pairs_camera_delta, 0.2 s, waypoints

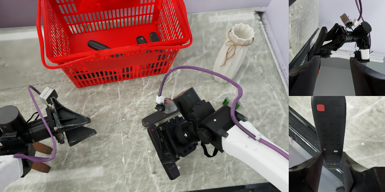R 64 166 750, -54 37 75, 72 -27 64, 35. L -152 78 724, 92 -32 24, 1 -57 -82, 60. Camera 870, 0 -44 -90

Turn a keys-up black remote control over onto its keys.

R: position x=-40 y=-21 z=-22 rotation rx=-7.3 ry=-14.1 rz=+15.6 grip=-34 | L: position x=+23 y=-5 z=-23 rotation rx=+8.3 ry=+4.6 rz=+6.1 grip=-1
